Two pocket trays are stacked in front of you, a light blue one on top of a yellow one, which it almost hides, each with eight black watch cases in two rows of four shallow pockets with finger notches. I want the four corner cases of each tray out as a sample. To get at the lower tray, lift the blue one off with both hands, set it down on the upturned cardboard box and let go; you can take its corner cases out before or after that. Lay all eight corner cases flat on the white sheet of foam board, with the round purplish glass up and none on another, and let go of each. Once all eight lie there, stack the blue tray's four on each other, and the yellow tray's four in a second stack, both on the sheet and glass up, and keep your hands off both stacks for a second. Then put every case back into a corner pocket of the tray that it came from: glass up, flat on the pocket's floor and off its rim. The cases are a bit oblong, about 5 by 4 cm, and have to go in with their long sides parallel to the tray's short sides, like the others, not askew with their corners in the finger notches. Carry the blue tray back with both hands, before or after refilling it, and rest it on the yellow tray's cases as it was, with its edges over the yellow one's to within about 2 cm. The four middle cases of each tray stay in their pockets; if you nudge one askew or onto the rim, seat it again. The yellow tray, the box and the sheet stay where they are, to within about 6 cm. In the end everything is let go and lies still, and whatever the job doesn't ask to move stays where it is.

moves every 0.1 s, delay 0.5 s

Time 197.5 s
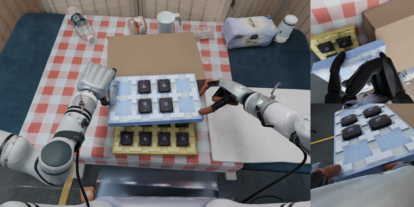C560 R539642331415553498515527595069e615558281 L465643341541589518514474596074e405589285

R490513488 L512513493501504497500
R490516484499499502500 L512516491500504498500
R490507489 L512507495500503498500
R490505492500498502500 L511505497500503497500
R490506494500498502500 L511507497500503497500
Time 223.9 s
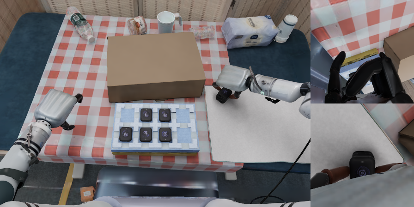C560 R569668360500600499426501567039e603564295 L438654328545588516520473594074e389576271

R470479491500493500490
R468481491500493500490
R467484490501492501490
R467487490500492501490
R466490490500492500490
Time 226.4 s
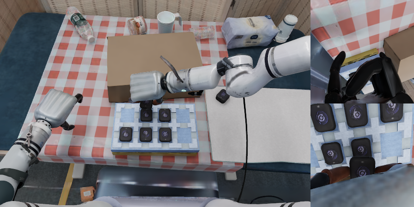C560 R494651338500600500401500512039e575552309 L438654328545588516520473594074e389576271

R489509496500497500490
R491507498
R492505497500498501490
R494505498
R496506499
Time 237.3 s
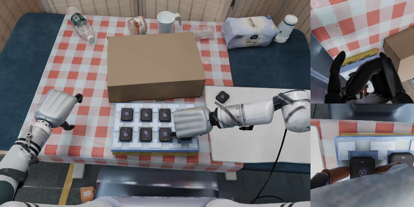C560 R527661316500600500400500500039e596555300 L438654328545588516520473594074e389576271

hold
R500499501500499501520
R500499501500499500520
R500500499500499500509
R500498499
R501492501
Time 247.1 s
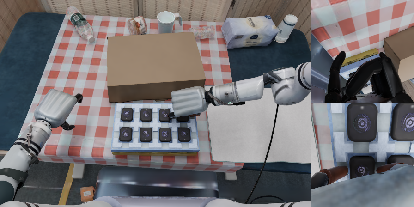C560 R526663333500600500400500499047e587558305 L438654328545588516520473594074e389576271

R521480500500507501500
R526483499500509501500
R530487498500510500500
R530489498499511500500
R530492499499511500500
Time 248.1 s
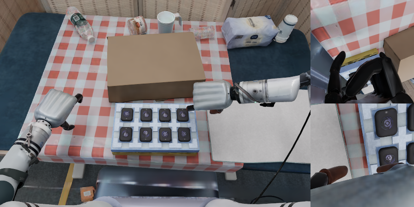C560 R542650332500600500402500518047e598544297 L438654328545588516520473594074e389576271

R510499499499503500500
R509500500500503500500
R505499500
R504500500500502501500
R505501501500502501500
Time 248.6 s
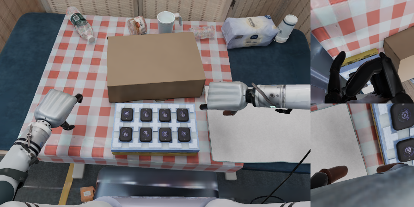C560 R551650331500600500404500529047e604543292 L438654328545588516520473594074e389576271

R506502501500502500500
R506502500500502500500
R504501500
hold
hold
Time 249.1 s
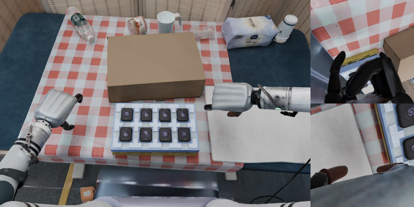C560 R555650330500600500405500532047e605543291 L438654328545588516520473594074e389576271

hold
hold
hold
hold
hold
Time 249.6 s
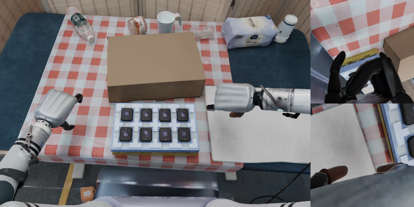C560 R556651330500600500406500534047e606543290 L438654328545588516520473594074e389576271

hold
hold
hold
hold
hold
hold
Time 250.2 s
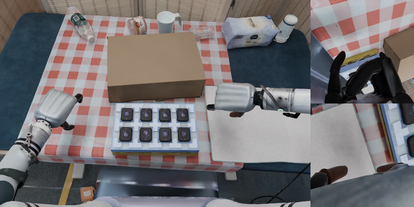C560 R557650330500600500406500534047e606543290 L438654328545588516520473594074e389576271

done
